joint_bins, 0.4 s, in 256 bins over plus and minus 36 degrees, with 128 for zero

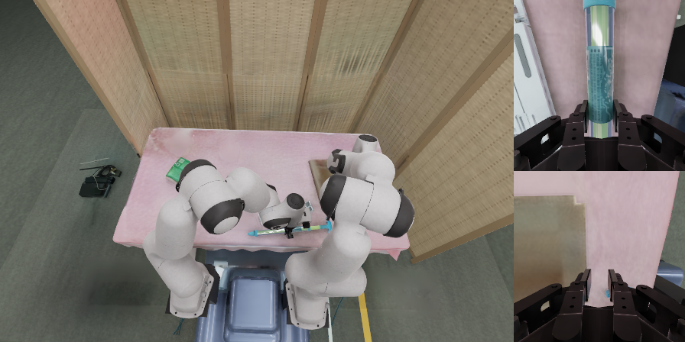R joints -6 7 -16 -135 -9 127 20, 402 -437 137, -29 -6 -96, -94 -17 30, 21. L joints -43 21 -14 -141 14 161 -34, 250 -154 27, 0 0 -100, -98 -18 0, 26. Camera -171 -36 1248, 52 4 -85, 8 -100 1

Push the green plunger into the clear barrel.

128 128 128 128 128 128 128 64 128 128 128 128 127 128 129 165
